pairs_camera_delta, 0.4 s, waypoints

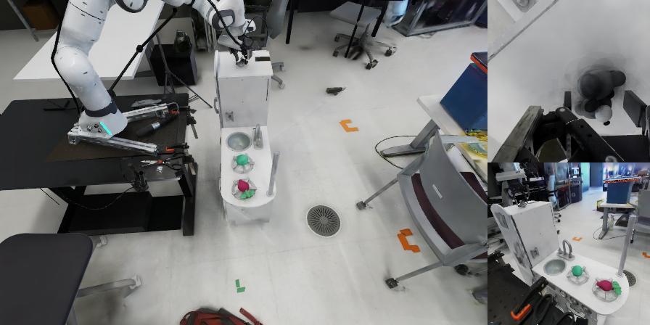R -10 -565 1332, 11 51 85, -84 -41 35, 60. Camera 1137, -1 -60 -80

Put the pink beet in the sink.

position x=-2 y=+6 z=-66 rotation rx=+0.0 ry=-0.6 rz=-1.1 grip=+28
